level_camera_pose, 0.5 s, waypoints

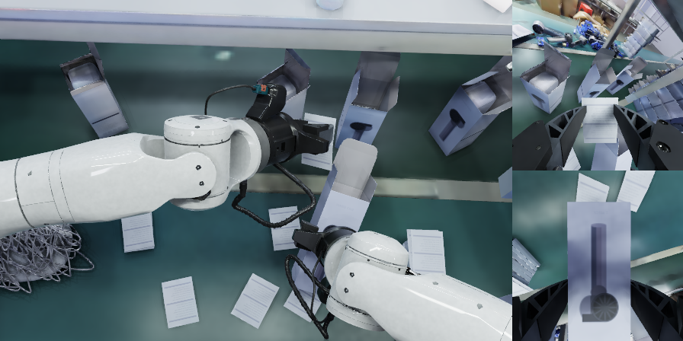R 127 836 219, -4 90 44, -95 -17 27, 67. L 93 710 357, 63 61 48, 78 -46 -43, 51. Camera 969, 0 93 37, 100 0 0
R532709305496590544405483527067 L523677339563561548578454457051

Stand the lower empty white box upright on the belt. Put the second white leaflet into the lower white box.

R529710302494589545401488511063 L526678339562561548578454458046
